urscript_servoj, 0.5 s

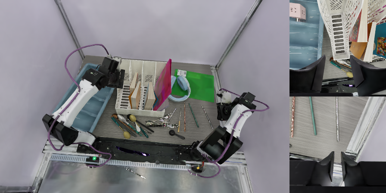R joints -40 73 61 -62 -18 -53, 202 -440 150, 40 7 -91, 26 -96 4, 17. L joints -26 79 87 -58 -12 -16, 311 182 272, 64 -9 -76, -11 -99 3, 58. Camera -185 -2 978, 51 2 -86, 7 -100 2
servoj([-0.7009, 1.2656, 1.0624, -1.0894, -0.3164, -0.9259]) # right
rq_move(206) # right
servoj([-0.4609, 1.3797, 1.5151, -1.0158, -0.2163, -0.2848]) # left
rq_move(92) # left

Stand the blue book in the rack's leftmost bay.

servoj([-0.6994, 1.2734, 1.0481, -1.1141, -0.3574, -0.9515]) # right
rq_move(203) # right
servoj([-0.6527, 1.6151, 1.7182, -1.1029, -0.4280, -0.5535]) # left
rq_move(93) # left
